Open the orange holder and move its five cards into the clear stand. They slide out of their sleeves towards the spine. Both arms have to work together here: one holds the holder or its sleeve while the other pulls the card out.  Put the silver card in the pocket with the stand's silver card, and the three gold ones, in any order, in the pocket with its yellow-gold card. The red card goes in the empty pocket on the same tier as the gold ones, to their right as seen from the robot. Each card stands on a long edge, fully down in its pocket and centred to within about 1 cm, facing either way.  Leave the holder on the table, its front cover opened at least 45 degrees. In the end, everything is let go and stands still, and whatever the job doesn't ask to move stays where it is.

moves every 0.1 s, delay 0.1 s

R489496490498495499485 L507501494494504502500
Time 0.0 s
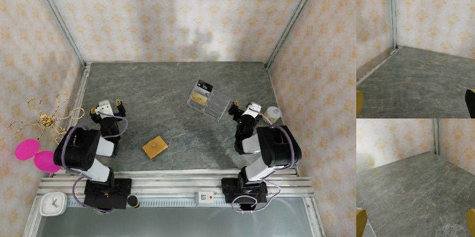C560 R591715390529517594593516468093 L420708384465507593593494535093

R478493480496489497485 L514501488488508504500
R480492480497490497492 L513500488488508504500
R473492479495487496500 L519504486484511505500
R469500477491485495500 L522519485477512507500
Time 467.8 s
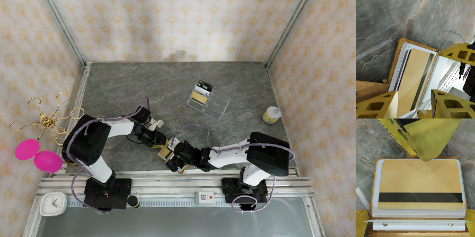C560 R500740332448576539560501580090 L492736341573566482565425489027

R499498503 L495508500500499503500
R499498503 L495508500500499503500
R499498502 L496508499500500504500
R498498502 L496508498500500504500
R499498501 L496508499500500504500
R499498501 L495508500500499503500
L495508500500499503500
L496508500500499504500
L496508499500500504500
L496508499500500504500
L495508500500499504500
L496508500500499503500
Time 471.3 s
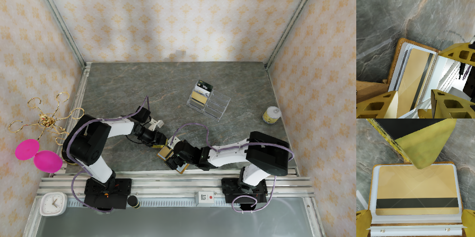C560 R500739334448575540562501579084 L492736341573566482565425489027

R497500504 L495508499500499504500
R497500504 L495508500500499504500
R497500504 L495508500500499504500
R497500504 L495508500500499504500
R497500504 L495508499500499504500
R497500504 L495508499500499504500
R497500504 L495508499500499504500
R497500504 L495508500500499504500
R497500504 L495508500500499504500
R497500504 L495508500500499504500
R497500504 L495508499500499504500
R497499504 L495508499500499504500
R497500504 L495508499500499504500
R497500504 L495508499500499504500
R497500504 L495508500500499504500
R497500504 L497501502501499502500
R497500504 L499495505503499500500
R497500504 L500493505504500499500
R497499504 L501492504504501498500
R497500504 L501492497503503498500
R497500504 L501493492502505497500
R497499504 L501493491502505497500
R497500504 L501493490502505497500
R497500504 L501493491501504498500
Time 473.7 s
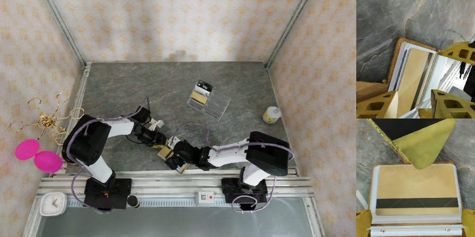C560 R500739334448575540562501579084 L492736340573565482564424487027

R497500504 L501493491500503498500
R497500504 L501496491500503498500
R497500504 L501498491500503498500
R497500504 L501501491500503498500
R497500504 L501504491500503498500
R497500504 L500504491500503498500
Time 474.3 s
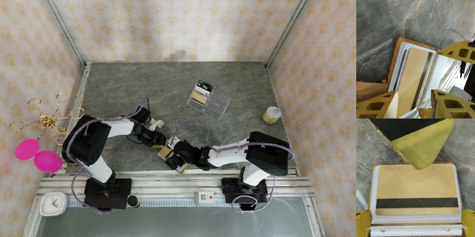C560 R500739334448575540562501579084 L492736340574565482564424487027

R497500504 L499507490499503500500
R497500504 L497510489499503502500
R497500504 L496512488498502503500
R497500504 L495513488498502504500
R497500504 L495513488498502504500
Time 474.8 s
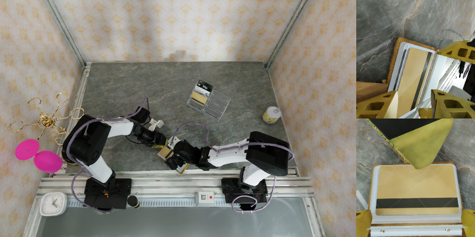C560 R500739334448575540562501579084 L492736340575564482563423487027

R497499504 L496513488498503504500
R497500504 L496513488498503504500
R497500504 L496512488498503504500
R497500504 L496512488498503503500
R497500504 L496512488499503503500
R497500504 L496512488499503503500
R497500504 L496512488498502504500
R497500504 L496512488498503504500
R497500504 L496513488498502504500
R497500504 L496512488498502504500
R497499504 L496512488498502504500
R497500504 L496513488498503504500
R497500504 L498504497500501501500
R497500504 L499495506503499499500
R497500504 L500489507505499498500
R497500504 L501484508507499497500
R497500504 L502483506507500497500
R497500504 L502483506508501497500
R499500503 L504484501505502497500
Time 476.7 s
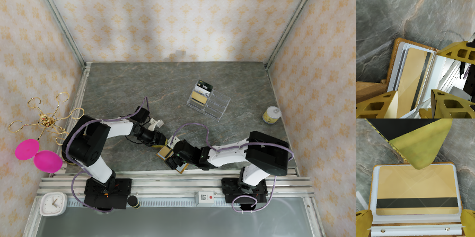C560 R499739334447575540562501579082 L492736341574565484563424486027

L505485497503503497500
L505485497503503497500
L505486496502504497500
L506488494500504497500
L506489491499505498500
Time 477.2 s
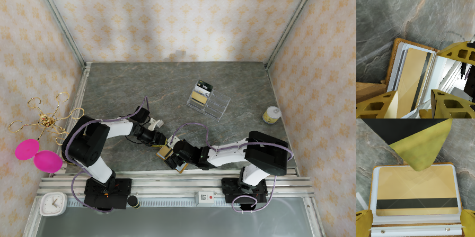C560 R499739335447574541562501578081 L492736341574566484564424485027

L506490489498506498500
L506491489497506498500
L506491491497505498500
L505490493498504498500
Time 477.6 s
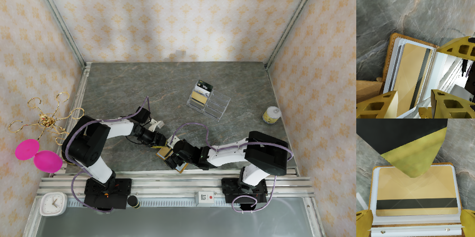C560 R499739335447574541562501578081 L492736340573566482564425484027

L505490493498503497500
L505490493498503497500
L505490493498503497500
L505491494498503497500
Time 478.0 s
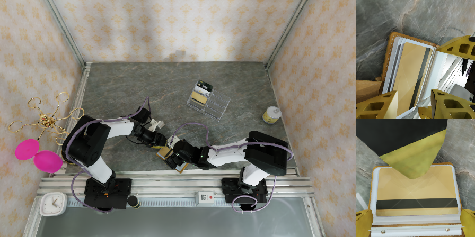C560 R499739335447574541562501578081 L492736338572566480564425485027

L504491497499502497500
L504491501501501497500
R501502499 L504492505502500497500
R501502499 L504492506503500497500
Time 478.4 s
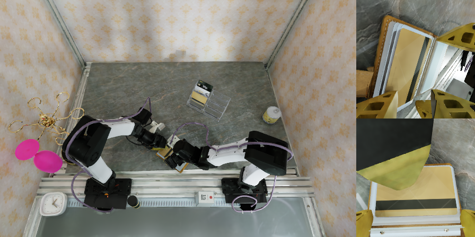C560 R499739335447574541562501578081 L492736336572565477564425486027

R501501499 L504493506503500497500
R501501498 L503495505503500498500
R501501498 L502496504503500498500
L501497504503500498500
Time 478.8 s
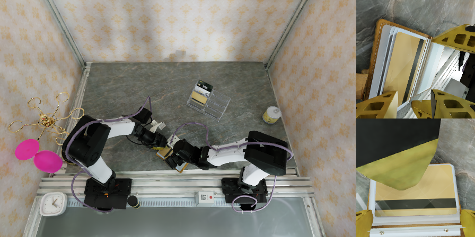C560 R499739335447574541562501578081 L493735337573564477563424486027

R501501498 L501497503
L501498503
L501499503
L500500502
hold
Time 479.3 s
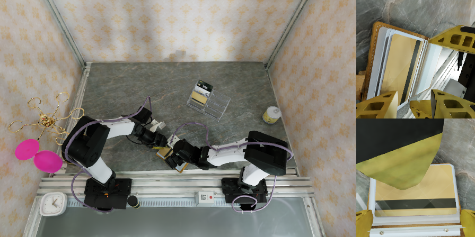C560 R499739335447574541562501578081 L493734337573564478562423485027

hold
hold
hold
hold
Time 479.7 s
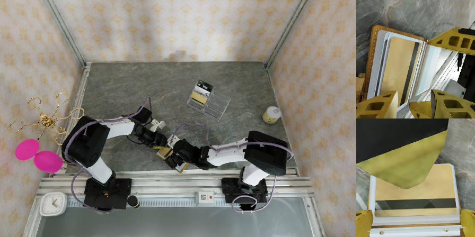C560 R499739335447574541562501578081 L494734338574564478562423484027

L498504500499499501500
L497508501499498501500
L495511501499497501500
L494514500499497501500
L492516500497496502500
L492517500497496503500
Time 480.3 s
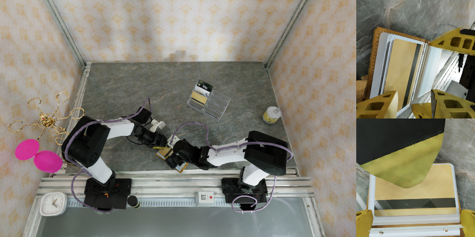C560 R499739335447574541562501578081 L493734338575563480561423482027

L490519499496496505500
L489521497495496507500
L489521497495496508500
L489520497495496508500
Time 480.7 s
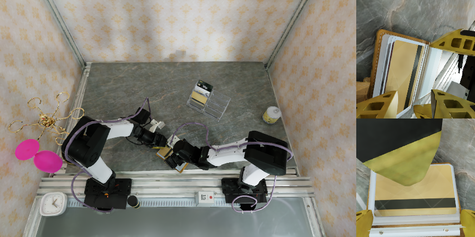C560 R499739335447574541562501578081 L493735338576562481560422482027

L489520497494496508500
R501501499500499499500 L489520496494496508500
R502501498 L489520497494496508500
R503501496500498499500 L489520496494496508500
R504502495 L490519496495497508500
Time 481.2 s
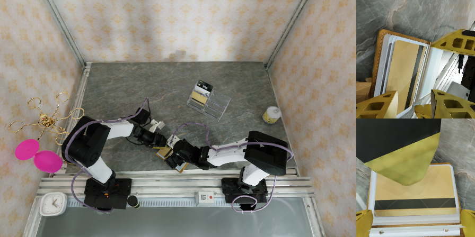C560 R499739335447574541562501578081 L493735338576562481560422483027

R505503495499497499500 L491517496496497507500
R506503493499496499500 L492516496496498507500
R506503493499496499500 L491516495496498507500
R505504493499496499500 L491516495496498507500
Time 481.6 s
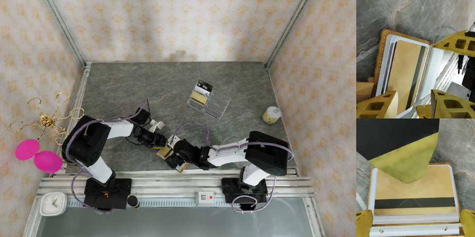C560 R500739335447574541562501578081 L493736338576562481560422484027

R502502494499496500500 L492516495496498507500
R500500495499497501500 L492516495496498507500
R500500495499497501500 L491516495496498507500
R499500495499497501500 L491516495496498507500
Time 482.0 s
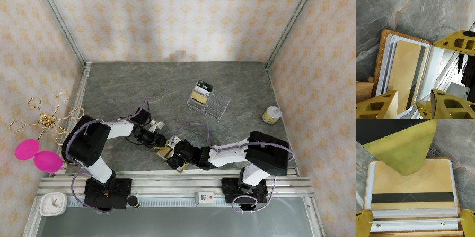C560 R501740335448575541562500579081 L493736338576562481560422484027

R499499496500497501500 L491516495496498507500
R498498497 L492516495496498507500
R498498498 L492516495496498507500
R497498499 L491516495496498507500
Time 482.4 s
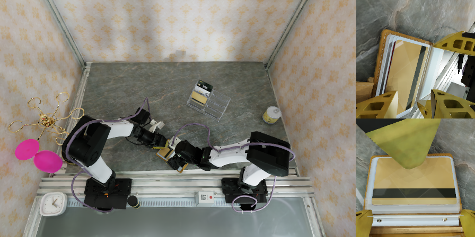C560 R501740334448576540560500580081 L493736338576562481560422484027

R497498500 L491516495496498507500
R497498500 L491516495496498507500
R498498500 L491516495496498507500
R498498500 L491516495496498507500
R498498500 L492516495496498507500
R498498500 L492516495496498507500
R498498500 L491516495496498507500
R498499500 L491516495496498507500
L491516495496498507500
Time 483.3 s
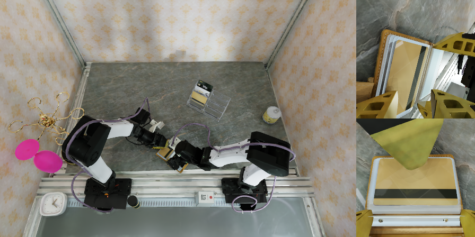C560 R501740334447575539560500580081 L493736338576562481560422484027

L491516495496498507500
L491516495496498507500
L491516495496498507500
L492516495496498507500
R501500500500500500509 L495507500499499503500
R501500500500500500509 L499498504502499500500
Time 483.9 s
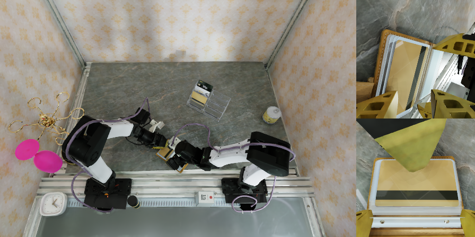C560 R501740334446575539560500580083 L493736339576562481560422484027

R500500500500500500505 L499493505504499499500
L500489507506499498500
L499489507506499499500
L500489506506500499500
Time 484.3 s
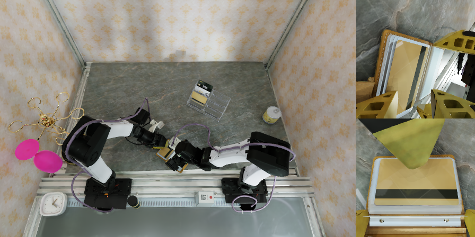C560 R501740334447575539560500580090 L493736339576562482560422484027

L499491502503501502500
L497493497500502506500
L497493496500503507500
L496494495499503507500
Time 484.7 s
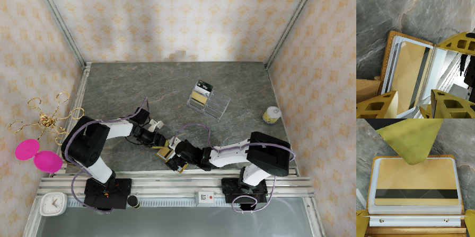C560 R501740334447575539560500580090 L492736339574565483563424485027

L498494496499503505500
L499495496499503503500
L500498495498503503500
L500502494497503502500
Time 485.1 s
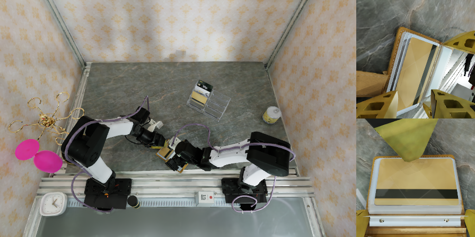C560 R501740334447575539560500580090 L490736339571568481567427486027

L500502494497503502500
R500500501 L500505493496503503500
L499508492496503504500
R500501500 L498508492496503504500
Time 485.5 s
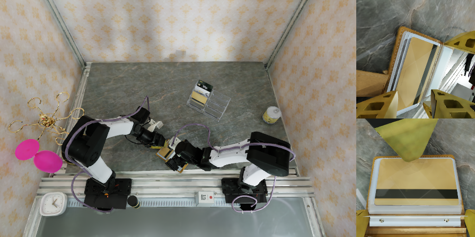C560 R501740334447575539560500580090 L490736339570568481567427486027

R500502500499500499500 L497510492496502505500
R501503500 L495513491496502506500
R501503500 L495513491496502506500
R501503500 L495512491496502506500
R501503500 L495512491496502506500
R501503500 L496512490496502505500
R501503500 L496512490496502505500
R501502500 L495512490496502505500
R501502500 L495512490496502505500
R501502501 L495512490496502505500
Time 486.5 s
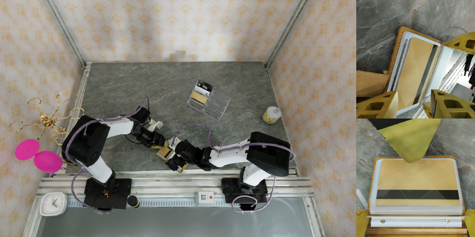C560 R501740333446575539559501580090 L490736339570568480567427487027

R501502501 L495512490496502505500
R501502501 L495512490496502505500
R501502500 L495512490496502505500
R501502500 L495512490496502506500
R501502500 L495512490496502506500
L495512490496502505500
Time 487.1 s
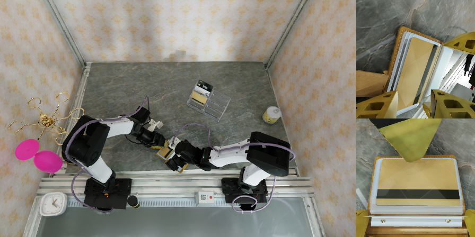C560 R501740333447575539559501580090 L490736339570568480567427487027

L496512490496502505500
R499501501 L495512490496502505500
R498501502500501500500 L495512490496502505500
R498501504 L495512490496502505500
R498500504500502501500 L495512490496502505500
